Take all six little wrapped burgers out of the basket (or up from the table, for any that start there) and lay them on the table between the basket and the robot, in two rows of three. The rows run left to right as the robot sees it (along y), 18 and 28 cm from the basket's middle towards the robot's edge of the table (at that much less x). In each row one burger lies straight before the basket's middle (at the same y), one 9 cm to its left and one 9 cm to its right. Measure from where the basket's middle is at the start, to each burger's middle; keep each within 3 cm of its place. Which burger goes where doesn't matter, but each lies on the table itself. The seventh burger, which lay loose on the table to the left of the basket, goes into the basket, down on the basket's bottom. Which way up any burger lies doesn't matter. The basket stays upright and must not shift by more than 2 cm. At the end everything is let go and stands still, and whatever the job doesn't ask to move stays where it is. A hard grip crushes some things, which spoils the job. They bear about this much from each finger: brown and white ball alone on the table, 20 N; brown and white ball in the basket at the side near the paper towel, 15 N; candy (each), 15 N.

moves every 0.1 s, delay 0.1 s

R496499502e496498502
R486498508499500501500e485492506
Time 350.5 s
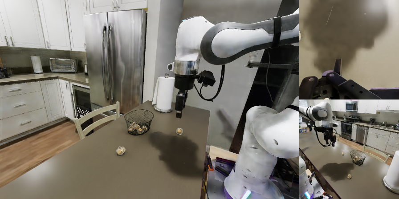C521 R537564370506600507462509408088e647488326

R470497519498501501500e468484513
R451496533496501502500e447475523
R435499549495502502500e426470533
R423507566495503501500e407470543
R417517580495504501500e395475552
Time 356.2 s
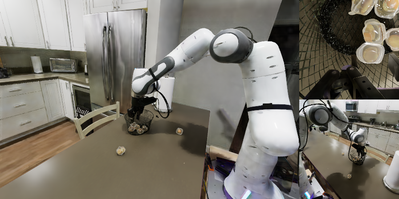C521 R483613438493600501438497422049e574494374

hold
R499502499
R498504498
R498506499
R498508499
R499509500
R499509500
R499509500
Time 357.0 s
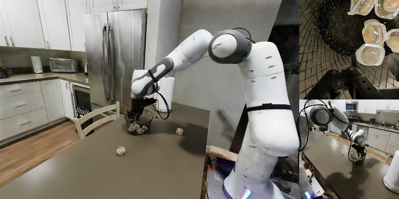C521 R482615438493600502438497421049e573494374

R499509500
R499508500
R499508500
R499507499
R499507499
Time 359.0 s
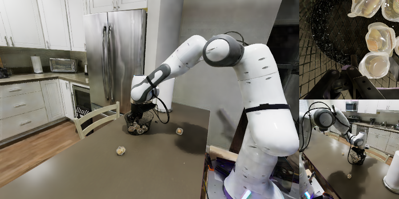C521 R482623438493600502438497421047e569498376

R500500499500500500491
hold
hold
R500499500
R501479500
R501458500
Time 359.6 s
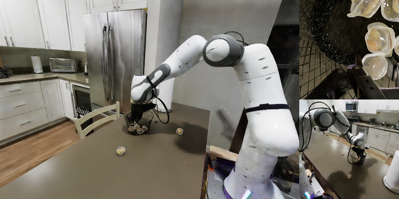C521 R481623438493600502438497422036e570497376

R505438498
R511425496
R513441495
R514463495
R513485497
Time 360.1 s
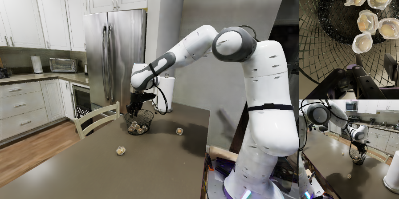C521 R480604438491600502438496421036e575492372

R512498498
R512502498
R511502499
R509500499
R507499500
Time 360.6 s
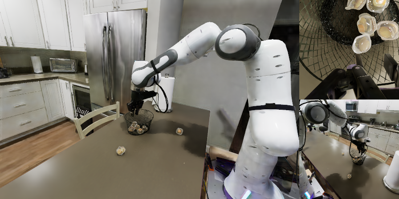C521 R482602438492600501438496421036e577491371

R505498500
R503497500
R502497499
R501497499
R501498499
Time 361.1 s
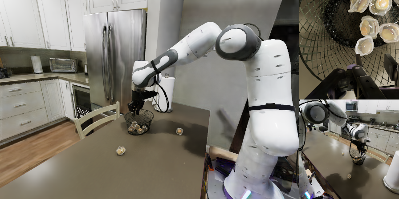C521 R483602438493600502438497422036e577491371

hold
hold
hold
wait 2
R499510501496507503510
R499520502493513505510
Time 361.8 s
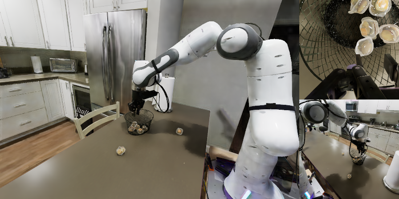C521 R484602438493600501438497422038e577491371

R497532503491517507507
R493538505492517508500
R491534505494513507500
R489526503496508505500
R488517502498504504500
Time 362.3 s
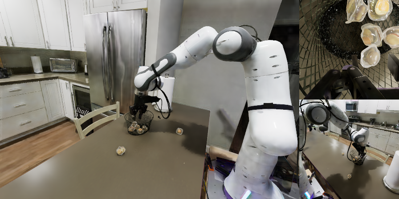C521 R486611438488599494426487434047e576492373

R487512501499503503500
R487511502500502503500
R488511502500502503500
R488513503500501503500
R488513503500501503500
